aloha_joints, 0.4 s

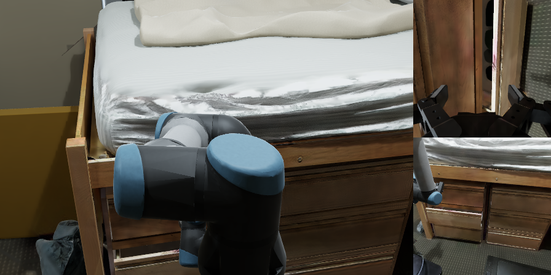R joints -184 19 67 -216 -79 78, 673 129 -485, 65 14 -75, -74 -15 -66, 85. Camera -587 63 583, 87 0 -49, 0 -100 0
[-3.218, 0.335, 1.162, -3.772, -1.383, 1.361, 1.00]

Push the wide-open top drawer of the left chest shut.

done
